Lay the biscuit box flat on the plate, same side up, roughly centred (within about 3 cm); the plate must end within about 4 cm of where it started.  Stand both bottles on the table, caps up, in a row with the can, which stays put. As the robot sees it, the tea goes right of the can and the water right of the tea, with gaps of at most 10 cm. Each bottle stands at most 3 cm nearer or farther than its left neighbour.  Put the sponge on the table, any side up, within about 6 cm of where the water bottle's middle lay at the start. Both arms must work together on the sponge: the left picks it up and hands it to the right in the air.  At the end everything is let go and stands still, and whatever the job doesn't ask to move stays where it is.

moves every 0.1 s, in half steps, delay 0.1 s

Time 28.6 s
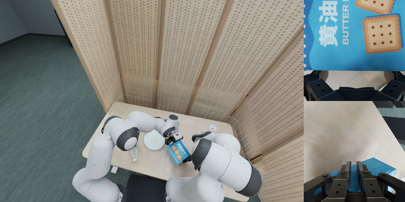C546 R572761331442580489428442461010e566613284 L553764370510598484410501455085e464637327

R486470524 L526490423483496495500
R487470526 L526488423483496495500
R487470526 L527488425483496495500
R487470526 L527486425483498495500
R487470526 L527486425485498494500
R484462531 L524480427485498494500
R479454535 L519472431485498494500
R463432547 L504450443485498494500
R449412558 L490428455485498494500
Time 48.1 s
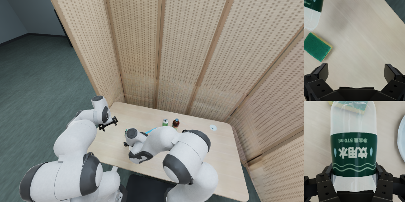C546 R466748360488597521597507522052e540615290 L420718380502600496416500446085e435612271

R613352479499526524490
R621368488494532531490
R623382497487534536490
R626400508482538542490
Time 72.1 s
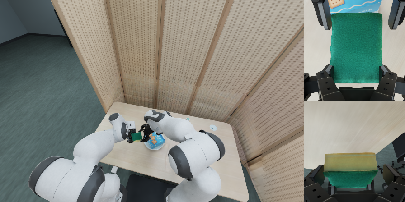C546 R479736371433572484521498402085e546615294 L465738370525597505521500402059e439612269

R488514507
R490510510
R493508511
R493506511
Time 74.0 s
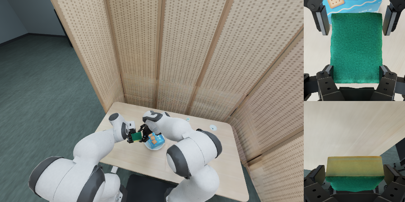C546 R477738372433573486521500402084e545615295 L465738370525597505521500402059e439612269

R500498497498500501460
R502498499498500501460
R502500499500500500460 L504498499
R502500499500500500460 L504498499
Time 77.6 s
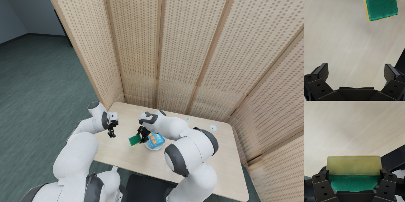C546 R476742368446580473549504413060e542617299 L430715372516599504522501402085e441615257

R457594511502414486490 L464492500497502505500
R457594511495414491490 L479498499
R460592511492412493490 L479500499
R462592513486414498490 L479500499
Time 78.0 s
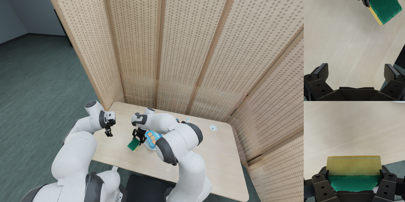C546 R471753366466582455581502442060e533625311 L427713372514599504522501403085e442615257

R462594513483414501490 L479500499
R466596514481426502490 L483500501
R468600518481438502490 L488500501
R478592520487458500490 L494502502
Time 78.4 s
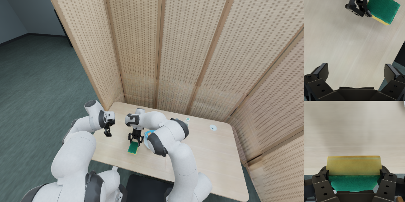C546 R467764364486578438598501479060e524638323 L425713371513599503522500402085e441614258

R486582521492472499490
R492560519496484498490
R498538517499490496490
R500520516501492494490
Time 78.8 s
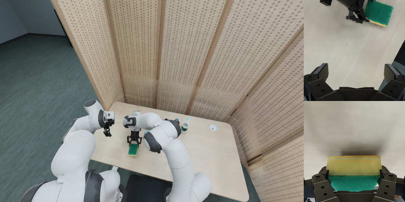C546 R465775365493574433600503492060e519649331 L424714372513599502521499402085e441614259

R500510513501494494490
R499506511501494494490
R500508510501494494490
R502510509501494494490
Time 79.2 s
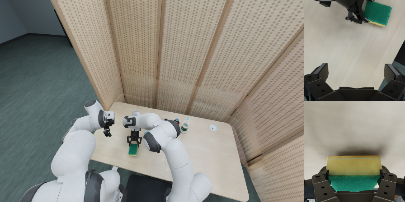C546 R464776365493574433600503493060e519651331 L424714372513599502521499402085e441614259

R502510509501494494490
R499512508
R498510507
R497508502
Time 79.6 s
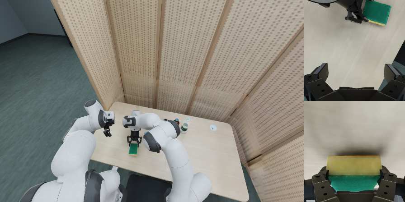C546 R465776366496574433600502495060e518651332 L424714372513599502521499402085e441614259

R498504501
hold
hold
hold
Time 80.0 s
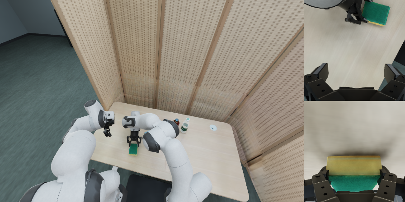C546 R464777366497574433600501496060e517653332 L424714372513599502521499402085e441614259

hold
hold
hold
hold
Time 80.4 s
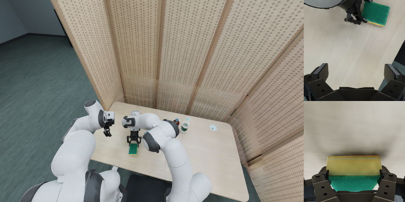C546 R464777367497574433600500496060e517653332 L424714372513599502521500402085e441614259

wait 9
R500498497500502500525
R500500497500502500525
R500500497500500500525
R502500496500500500519
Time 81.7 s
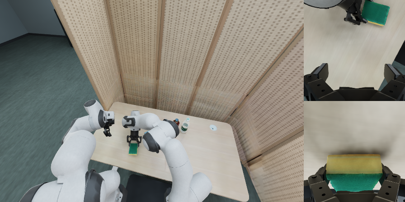C546 R464777367497575433600500495072e517653332 L424713372513599503521500402085e441614259

R500500497500500500506
hold
hold
hold
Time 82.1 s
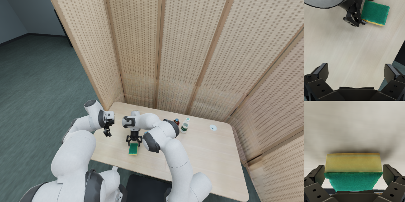C546 R465777366497574433600500495085e517652332 L424714372513599503521500402085e441614258

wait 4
R501494507
R500488513
R501468530
R502450547
R503432562
R502424570
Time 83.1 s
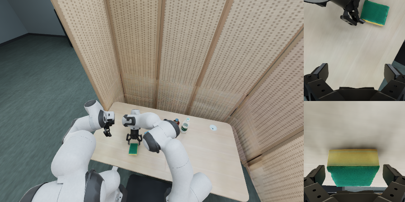C546 R465773369497575434600500495085e518651332 L424714372513599502521500402085e441614258

R503412569
R504402563
R503390556
R503380549
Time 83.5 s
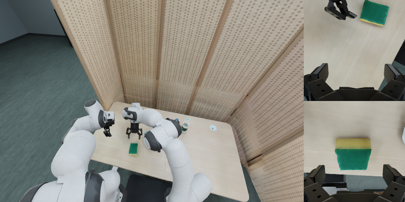C546 R465759378497575434600500495085e520650332 L424714372513599502521500402085e441614258

R501400537
R502426529
R502462519
R501488512
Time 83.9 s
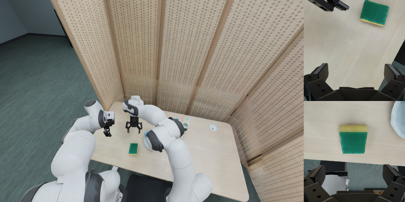C546 R465743382496575434600500495085e523647331 L424714372513599502521500402085e441614258

R502502509
R503506508
R502506509
R499506508
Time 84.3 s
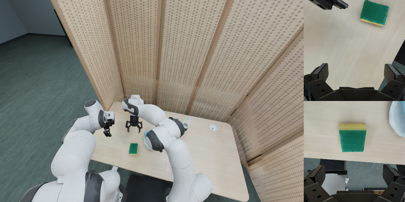C546 R466742383497575434600500495085e523647331 L424714372513599502521500402085e441614258

R497506510
R496506508
R497506505
R497504502
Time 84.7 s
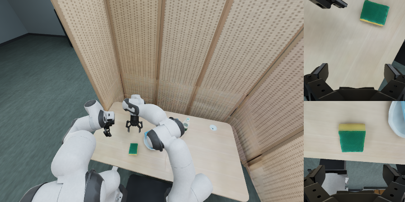C546 R466742384497575433600500495085e523648332 L424714372513599502521500402085e441614258

hold
hold
hold
hold
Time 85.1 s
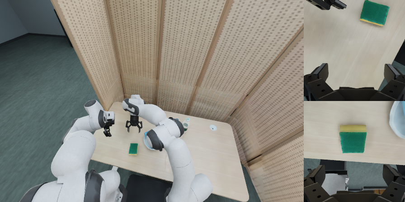C546 R465743384497574433600500495085e523649333 L424714372513599502521500402085e441614258

hold
hold
hold
hold
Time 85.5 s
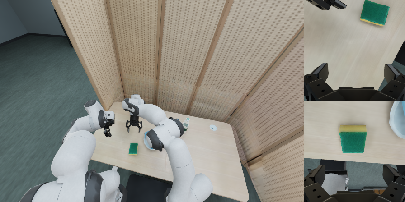C546 R465743384497574433600500495085e523649333 L424714372513599503521500402085e441614258

hold
hold
hold
hold
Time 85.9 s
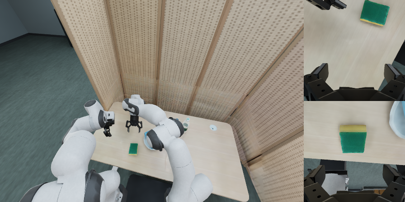C546 R465743384497574433600500495085e523649333 L424714372513599503521500402085e441614258

hold
hold
hold
hold
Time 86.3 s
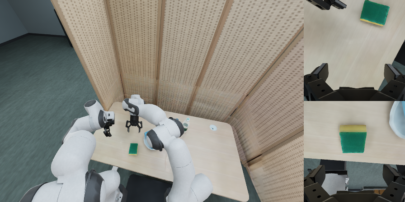C546 R465743384497574433600500495085e523649333 L424714372513599503521500402085e441614258

done
